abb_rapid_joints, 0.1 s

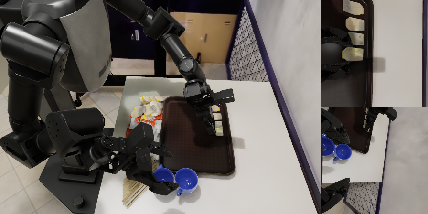R joints 19 -8 -28 -153 19 71 61, 372 -339 234, 77 22 -60, 27 -96 0, 92. L joints -55 11 -77 -68 109 22 64, 526 -15 27, 43 1 -90, 4 -100 0, 40. Camera 360 -681 886, -7 67 -74, 99 11 0
T_ROB_R: MoveAbsJ [18.9,-8.1,-27.7,-153.2,19.2,71.5,61.1], vmax, fine, tool0;
T_ROB_R: g_MoveTo 92.4;
T_ROB_L: MoveAbsJ [-54.9,11.4,-77.3,-67.5,109.4,21.7,64.4], vmax, fine, tool0;
T_ROB_L: g_MoveTo 39.6;

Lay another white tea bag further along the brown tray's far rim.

T_ROB_L: MoveAbsJ [-55.1,10.5,-77.8,-65.3,108.9,22.0,62.9], vmax, fine, tool0;
T_ROB_L: g_MoveTo 29.4;
